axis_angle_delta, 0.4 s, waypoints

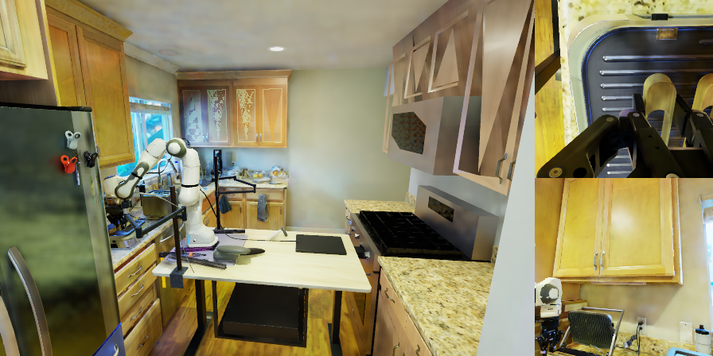R 439 138 123, -1 -9 -100, 100 9 -1, 25. Camera -694 1546 772, 12 -97 -20, -99 -12 0

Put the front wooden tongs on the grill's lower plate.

position: -0.3 -0.1 -1.6; rotation: 0.29 -0.73 0.62 0.9; gripper: 0.0
